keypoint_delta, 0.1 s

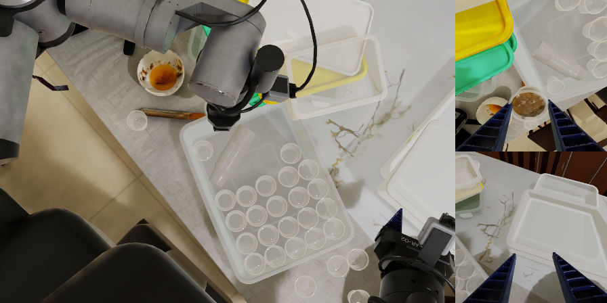R 336 789 -1, 36 61 70, 91 -9 -39, 55. L -13 815 209, 0 100 -1, 1 -1 -100, 53. Camera 965, 0 99 15, 100 0 0

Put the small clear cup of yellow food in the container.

R500500500496501502504500498 L508497495499500506500499497
